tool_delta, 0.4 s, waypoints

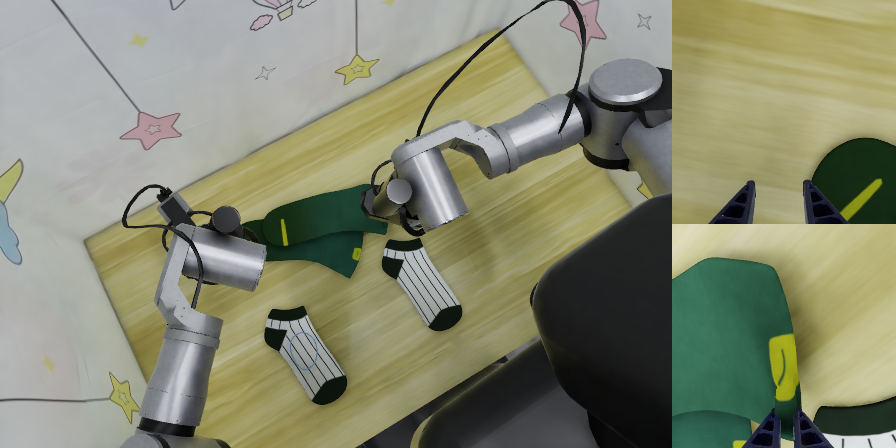R 96 939 265, -10 98 17, 97 13 -19, 9. L -228 928 209, -27 91 30, 75 0 66, 27. Camera 1002, 0 97 26, 100 0 0

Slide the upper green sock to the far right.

R508502498501499497491 L500500500500500500501
